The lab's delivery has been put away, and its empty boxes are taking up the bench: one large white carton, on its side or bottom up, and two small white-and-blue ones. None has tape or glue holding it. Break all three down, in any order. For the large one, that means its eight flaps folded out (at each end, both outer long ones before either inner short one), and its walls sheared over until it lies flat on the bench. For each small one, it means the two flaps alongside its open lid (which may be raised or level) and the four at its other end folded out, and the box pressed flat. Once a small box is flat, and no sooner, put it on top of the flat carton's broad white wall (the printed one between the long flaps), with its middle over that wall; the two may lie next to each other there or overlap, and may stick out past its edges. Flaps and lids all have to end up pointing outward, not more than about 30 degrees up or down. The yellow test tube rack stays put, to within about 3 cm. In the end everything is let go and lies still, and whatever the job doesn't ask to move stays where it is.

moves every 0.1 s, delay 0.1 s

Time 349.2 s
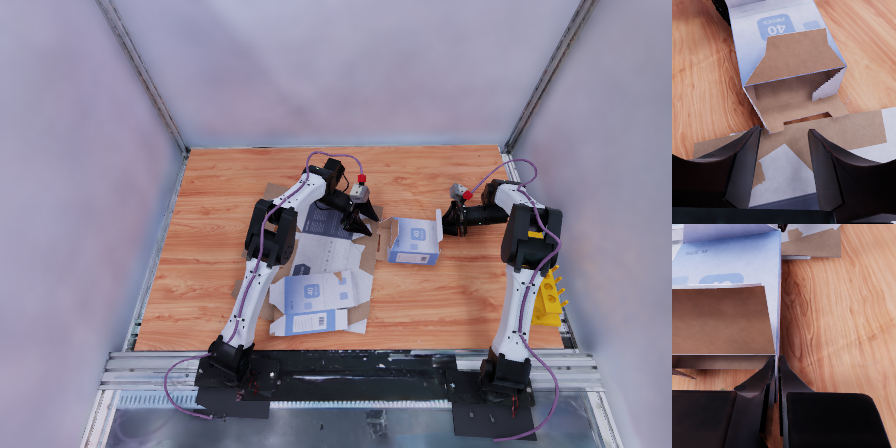C558 R565733391404527506510514598003 L522727388589526463463496407049

L500504482490503500500
L501504486491502499500
L502504487491502499500
L502505488492501499500
L502504491493501500500
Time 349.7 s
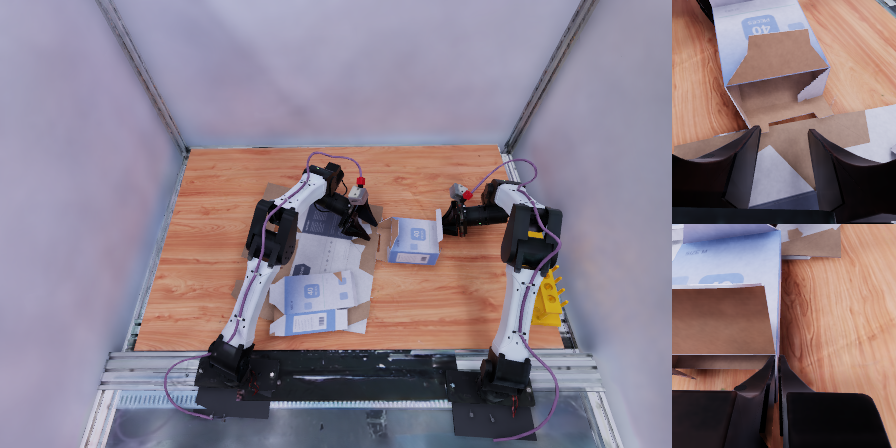C558 R565733391404527506510514598003 L522727385589524460461492408049

L501502493495501501500
L499502495496500501500
L499502498
hold
hold
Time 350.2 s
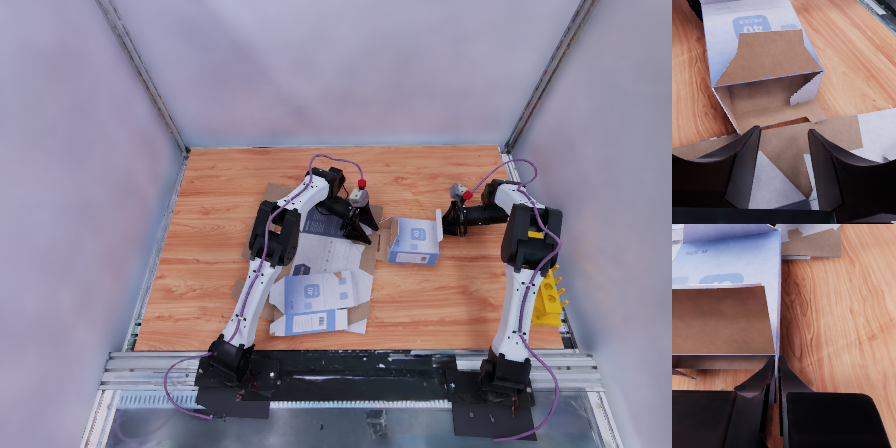C558 R565733391404527506510514598003 L522728383588521458460487409049

hold
L499498502
L499496502
L500495502
L499495502
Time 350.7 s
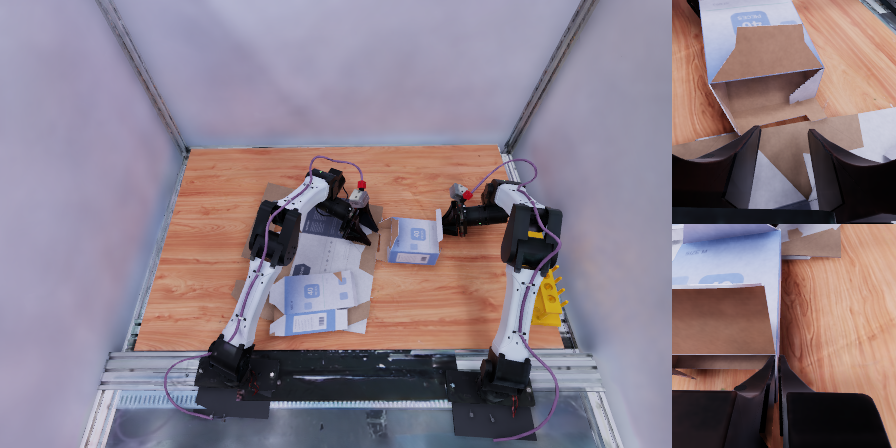C558 R565733391404527506510514598003 L522730382588521458460486409049

L499495502
L499494502
L499495501
L507496493501502499500
L514498484501504499500
L521501476500505498500
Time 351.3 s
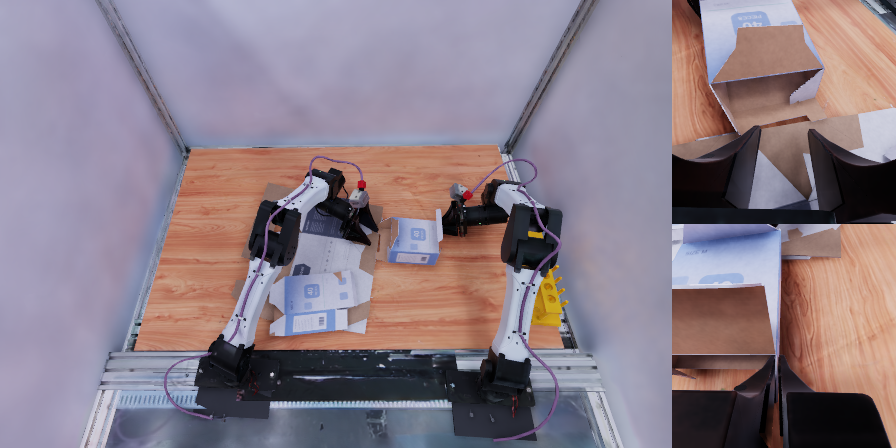C558 R565733391404527506510514598003 L522729382588521458460486409049

L527503470500507498500
L530504470500507497500
L529503474501506496500
L519501484501503496500
L511498494501501497500
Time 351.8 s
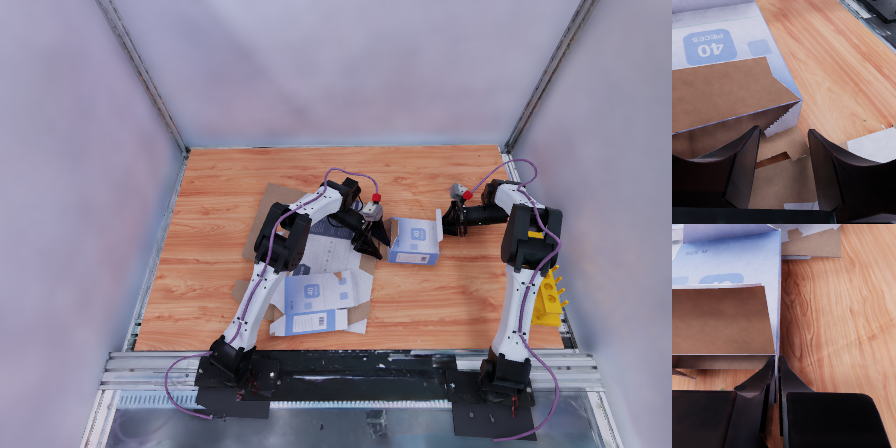C558 R565733391404527506510514598003 L531731370584521450453484413049

L505496500502500497500
L501496498
L495498496
L490498496
L487497496
